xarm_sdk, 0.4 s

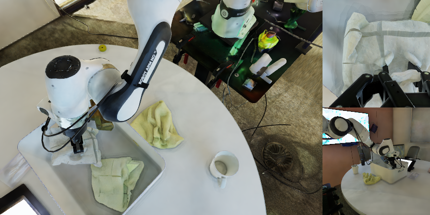R 822 39 98, 30 2 -95, 34 93 13, 37. Camera 745 374 773, -30 -34 -89, -75 67 0
arm.set_servo_cartesian([822.0, 39.3, 98.1, 172.3, 15.9, 158.0])
arm.set_gripper_position(359)

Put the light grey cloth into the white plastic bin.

arm.set_servo_cartesian([820.2, 39.1, 97.0, 172.7, 16.2, 158.1])
arm.set_gripper_position(750)
